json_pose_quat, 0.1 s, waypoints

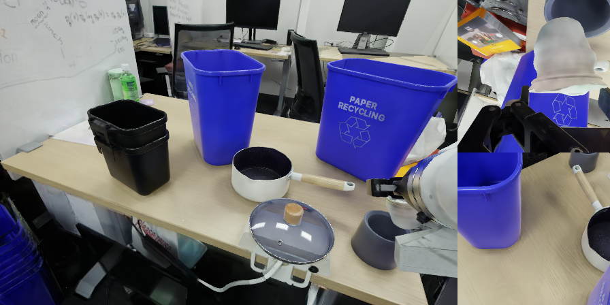R 321 60 177, 32 -74 -60, 80 54 -25, 75. Camera 265 527 459, 65 -54 -54, -62 -78 3
{"arm": {"position": [0.321, 0.060, 0.177], "rotation": [0.333, 0.371, 0.813, -0.303], "gripper": 0.075}}

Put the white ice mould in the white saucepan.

{"arm": {"position": [0.324, 0.062, 0.165], "rotation": [0.176, 0.064, 0.917, -0.352], "gripper": 0.066}}
